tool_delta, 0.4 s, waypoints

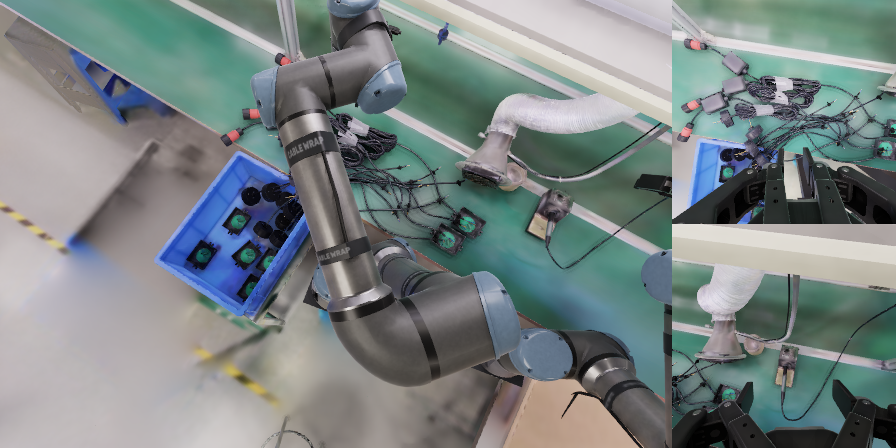R 667 642 271, 16 87 46, 94 1 -34, 88. L 36 659 508, 4 98 17, 93 2 -37, 24. Camera 1239, 0 96 30, 100 0 0

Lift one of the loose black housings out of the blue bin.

L433322605504492507499
